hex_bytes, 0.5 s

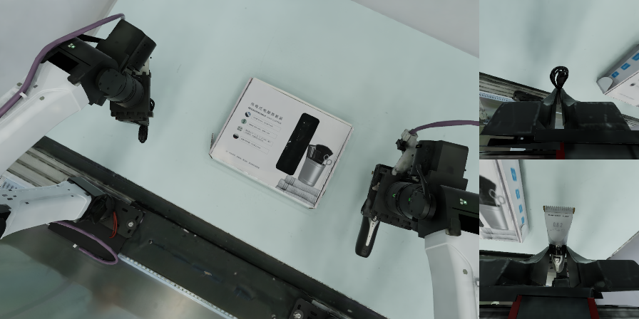R 276 640 1, 6 99 14, 95 -1 -30, 35. L -213 647 200, 0 99 15, 100 0 -2, 8. Camera 757, 0 99 17, 100 0 0

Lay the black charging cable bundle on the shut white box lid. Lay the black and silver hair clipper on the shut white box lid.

95C5DC8087D78068A9C6880FA467DE7CA7FF939FFF
